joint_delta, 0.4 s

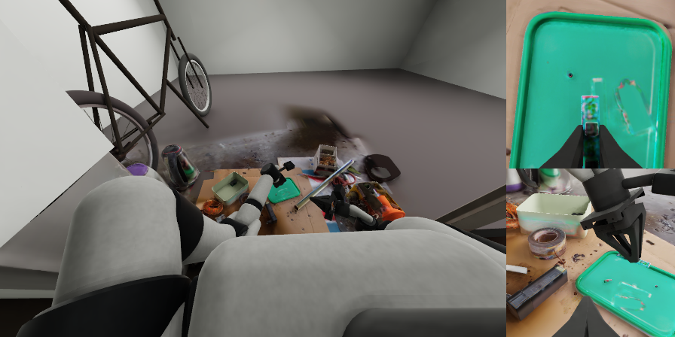R joints 38 80 3 -121 42 -27 -29, 387 -190 166, 58 79 -21, 81 -59 0, 0. L joints -2 -12 -26 -82 -56 42 -60, 551 -95 77, 21 -46 -86, -92 -39 -1, 10. Torso joints 113. Base. Camera 62 58 696, 70 0 -71, -3 -100 -3

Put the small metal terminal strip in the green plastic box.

L501500497499502503497490
